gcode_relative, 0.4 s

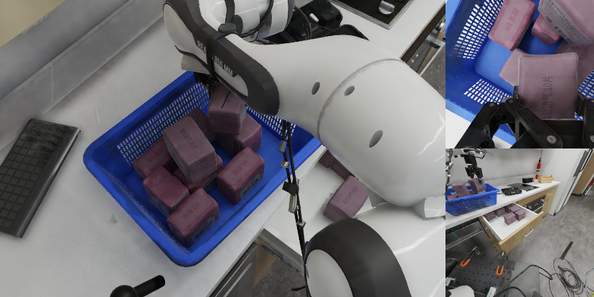R 657 234 164, -14 3 -99, 21 98 0, 63. Camera 146 204 851, 49 5 -87, 3 -100 -4

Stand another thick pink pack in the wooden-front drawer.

G91 G1 X-22.2 Y-71.4 Z32.0 A-1.8 B-0.9 C22.4 S22.7
